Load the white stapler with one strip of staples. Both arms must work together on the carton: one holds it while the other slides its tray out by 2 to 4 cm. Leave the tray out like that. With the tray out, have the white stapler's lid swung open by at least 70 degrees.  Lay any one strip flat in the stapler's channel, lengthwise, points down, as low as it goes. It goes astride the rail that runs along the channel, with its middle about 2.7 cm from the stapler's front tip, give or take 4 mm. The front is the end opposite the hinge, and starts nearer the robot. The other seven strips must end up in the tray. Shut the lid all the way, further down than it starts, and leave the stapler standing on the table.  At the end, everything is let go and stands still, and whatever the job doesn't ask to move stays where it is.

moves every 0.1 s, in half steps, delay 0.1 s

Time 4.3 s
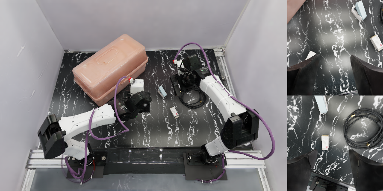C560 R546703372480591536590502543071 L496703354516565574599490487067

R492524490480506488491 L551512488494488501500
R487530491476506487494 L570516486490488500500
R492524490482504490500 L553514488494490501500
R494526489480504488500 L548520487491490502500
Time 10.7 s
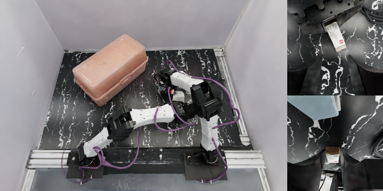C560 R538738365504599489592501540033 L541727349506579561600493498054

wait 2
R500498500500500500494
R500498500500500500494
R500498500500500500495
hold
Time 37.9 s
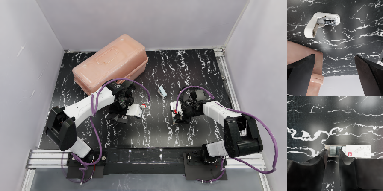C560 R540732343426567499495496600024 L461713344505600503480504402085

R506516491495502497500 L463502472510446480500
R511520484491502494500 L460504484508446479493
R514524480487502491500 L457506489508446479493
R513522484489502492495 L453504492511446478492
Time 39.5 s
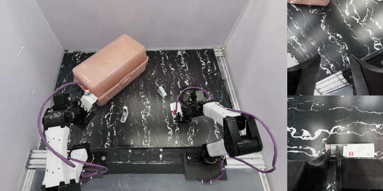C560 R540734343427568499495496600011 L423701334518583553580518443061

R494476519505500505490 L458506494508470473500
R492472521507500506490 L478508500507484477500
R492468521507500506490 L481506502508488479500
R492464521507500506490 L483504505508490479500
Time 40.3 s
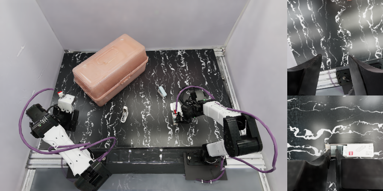C560 R541733342428569497495500600011 L411700331511575565596508474056

R492460521509500506490 L486498509507494487495
R492460521511500506490 L482496509506492489500
R492460521511500506490 L483494511506492489500
R492460521511500506490 L483494511508494489500
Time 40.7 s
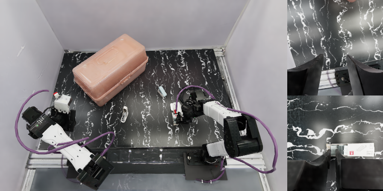C560 R541733341428569496495501600011 L408700330510574567598504480050

R492462521511500506490 L483494511508494489500
R489462522511500508490 L489496512506498491500
R489464526513500509490 L495496513506502493500
R489464526513500509490 L500498512503504495500
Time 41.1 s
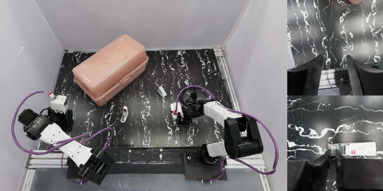C560 R541732340428570495495502600011 L406699330509572569599502485050

R488464528513500509490 L498498512503504496500
R488464528513500509490 L498498512503504496500
R489468524513500509490 L498498512503504496500
R491478514507498506490 L498500510
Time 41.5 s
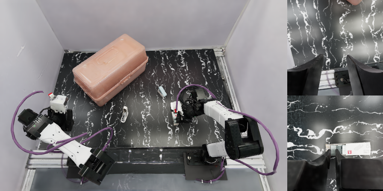C560 R541730342428569497495499600011 L406699330510572569599501485050

R493488505503498505490 L498500508
R494494501 L499498506
L497498505
L497498504
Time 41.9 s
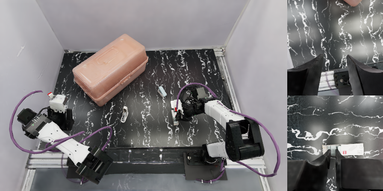C560 R540728343426568499495496600011 L407699331512571569599500484050

L497498504
hold
hold
hold
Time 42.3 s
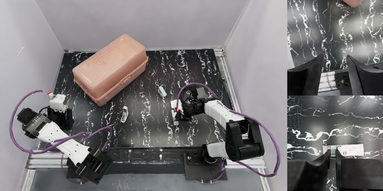C560 R540728343426567499495496600011 L406699332512571569599501483050

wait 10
R492490500498506500490
R482476500498512500490
R462476505498528500490
R447480510500542500490
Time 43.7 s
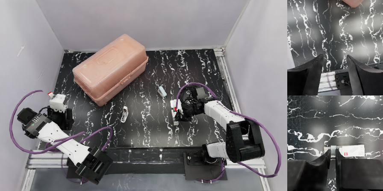C560 R538726343426567499497498600011 L406699332512571570598501483050

R439494518500556498490
R438504526498566498490
R437500540500572498490
R435496548502576500490
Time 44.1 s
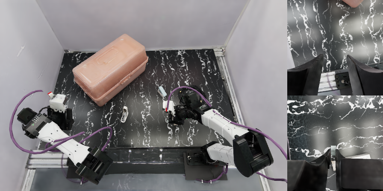C560 R527726339429570511516501599011 L406699332512571570598501483050

R436490552505578503490
R434490554507580504490
R436496552505582503490
R436494552507582504490
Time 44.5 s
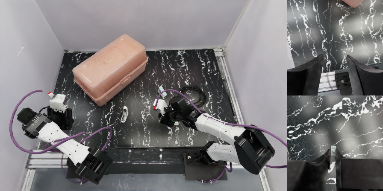C560 R518727340436572526538501592011 L406699332512571570599501483050

R431478559511582506490
R421462566516582511490
R417458565518580514490
R422464560518580512490
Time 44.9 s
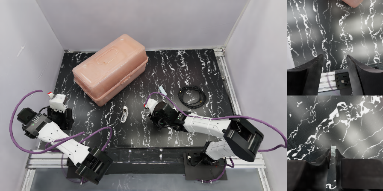C560 R509730341449576541563500578011 L406699332512571570599501483050

R426470552516580511490
R431474547514580509490
R438478543513578507490
R445482540511578504490
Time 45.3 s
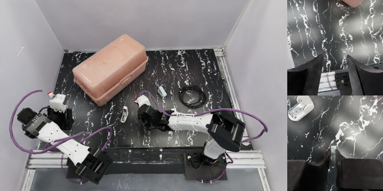C560 R495728344462574555583500556011 L406699332512571570599501483050

R448484534512576502490
R451486531510576500490
R454488527511576498490
R458490526511574496490
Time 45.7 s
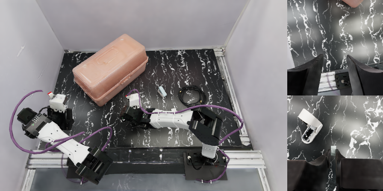C560 R481728347482575563597501526011 L406699332512571570599501483050

R485492522513558495490
R494494519514552493490
R501492516514548491490
R485486522516546493490
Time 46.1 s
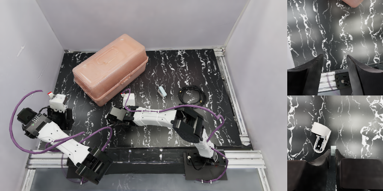C560 R476728348497576564600501504011 L406699332512571570599501483050

R492488517515534495490
R505490513514530491490
R507488516514526491490
R496486520518524493490
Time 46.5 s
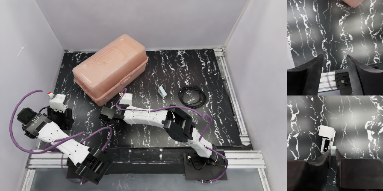C560 R472728348507577563599500489011 L406699332512571570599501483050

R496490518518522491490
R501492515516520491490
R497490516516520491490
R501488516516518491490
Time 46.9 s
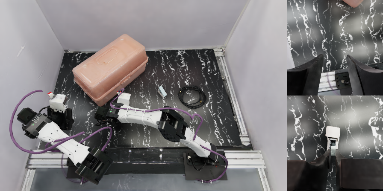C560 R468729348513577562598500479011 L406699332511571569599501483050

R507488516516514491490
R515490515517508489490
R518488514517506489490
R511488517518504491490
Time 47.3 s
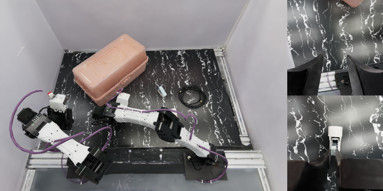C560 R468729348518577561596499474011 L406699332511571569599501483050

R507488518518502493490
R505490517518500493490
R505492515513500495490
R503492513511500496490
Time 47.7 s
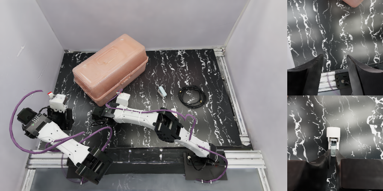C560 R468728349520575564596498473011 L406699332511571569599501483050

R502494511506500499490
R499496506
hold
hold
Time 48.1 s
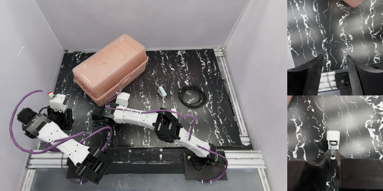C560 R469727351521572567596498473011 L406699332511571569599501483050

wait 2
R496504497
R495510495500502502490
R496514491
R494520489500504502490
R494518489
R496516491
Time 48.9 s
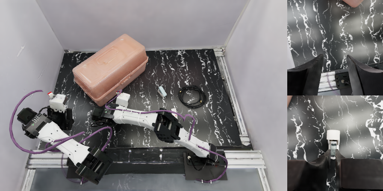C560 R469728350521572567596498472011 L406699332511571569599501483050

R497510495
R498504498
R498504498
R498504498
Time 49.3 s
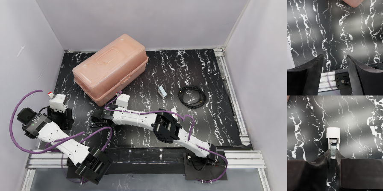C560 R468729350521571567596498471011 L406699332511571569599501483050

R498504498
R500504498
R500504498
R500504498
R500504498
R500504498
R500504498
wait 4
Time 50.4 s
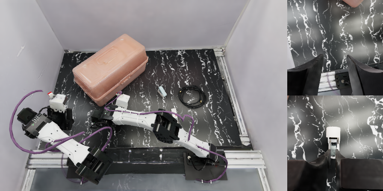C560 R468729349521571567596499471011 L406699332511571569599501483050

R500506498
R499510496
R498512498
R500514498
R502514498
R502512498
R504510499500500498490
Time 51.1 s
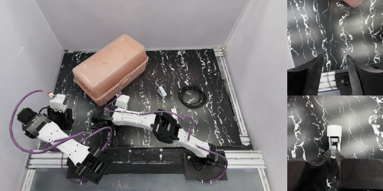C560 R468730349521572567596499471011 L406699332511571569599501483050

R505508497502498498490
R507508497503498496490
R509504498503498495490
R509502498
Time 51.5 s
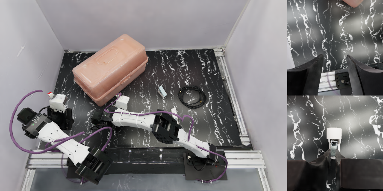C560 R468731349521570568596499472011 L406699332511571569599501483050

R509502498
R509502498
R509502498
R509502498
R507502497
R507502497
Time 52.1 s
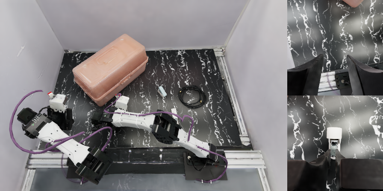C560 R468731349521569569596498472011 L406699332511571569599501483050

R507502497
R506502499
R507502497498500498490
R509502498499498496490
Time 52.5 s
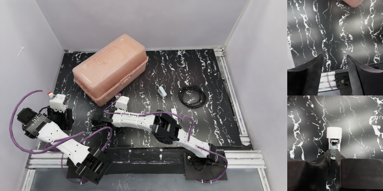C560 R468731349521569569596498472011 L406699332511571569599501483050

R511502496501498494490
R511502496501498494490
R511500496
R509500496
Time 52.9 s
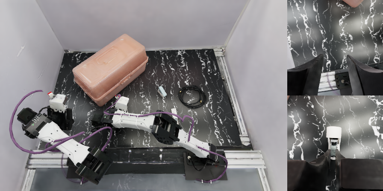C560 R468731349521567571596498473011 L406699332511571569599501483050

R509500496
R507498497
R505496497
R505496497
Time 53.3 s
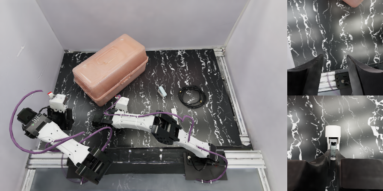C560 R469732349522567571596497473011 L406699332511571569599501483050

R505496497
R505496497
R504496499
R503496496
R503496496
R501496496
R500496500
hold
R498496502
